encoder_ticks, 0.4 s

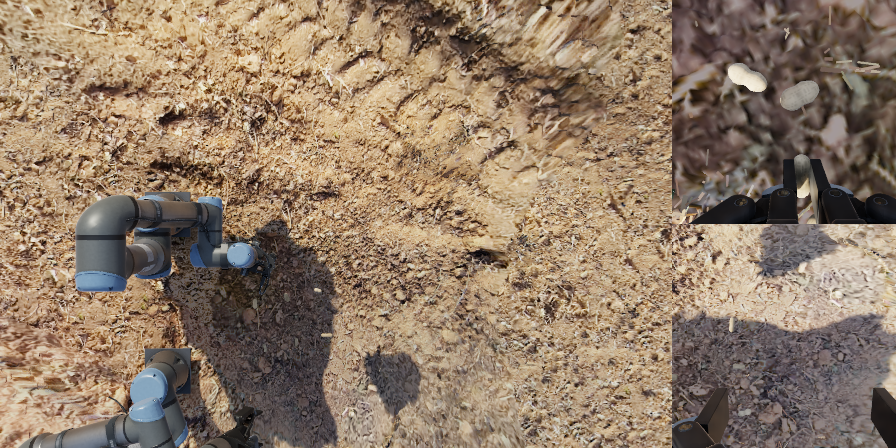R joints -72 -55 -112 -76 83 16, 379 -329 456, 47 3 -88, 1 -100 -2, 87. L joints -90 -91 -149 -30 84 20, 306 120 33, 1 -11 -99, -36 -93 10, 11. Camera 562 250 1991, 2 0 -100, 100 0 2
1234,1423,776,1181,2991,2229,87,1020,1012,358,1707,3004,2280,11

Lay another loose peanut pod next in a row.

1234,1423,776,1181,2991,2229,87,1025,1063,369,1645,3003,2285,11
